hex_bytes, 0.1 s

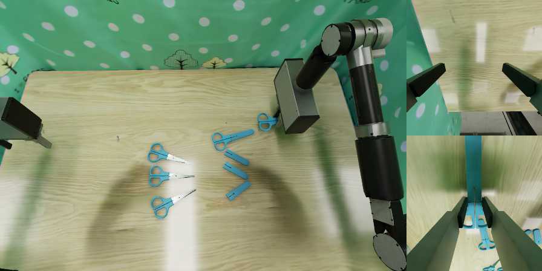R 223 577 294, 0 100 0, 7 1 -100, 21. L -385 503 186, 0 100 -1, 100 0 3, 82. Camera 621, 3 92 39, 100 -3 0

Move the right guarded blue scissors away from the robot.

7FB7DC80D7FF8006CAC77800800800800800800001
